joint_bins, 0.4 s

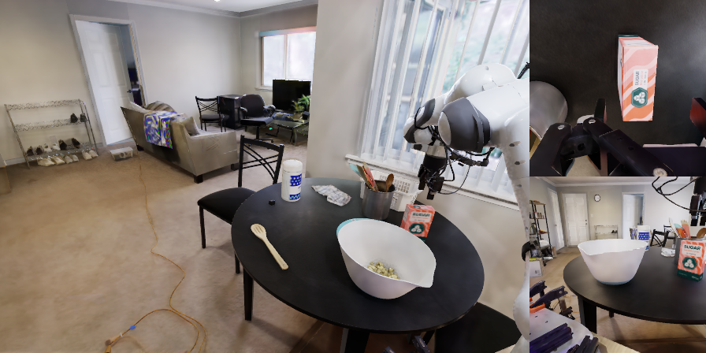R joints -1 35 -37 -92 24 119 -109, 583 -353 229, 0 0 -100, -91 42 0, 79. Camera -98 523 706, 87 -26 -41, -29 -96 1

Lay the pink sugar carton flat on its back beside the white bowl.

124 136 136 121 133 144 126 231
